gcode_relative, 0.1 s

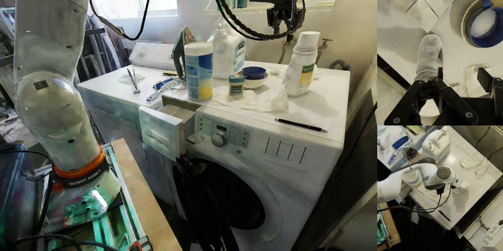R 755 -22 213, 23 1 -97, 12 99 4, 55. Camera 89 -482 354, 38 73 -57, 86 -51 -8

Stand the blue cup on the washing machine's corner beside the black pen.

G91 G1 X-2.2 Y12.6 Z-15.2 A0.2 B1.6 C0.1 S25.7
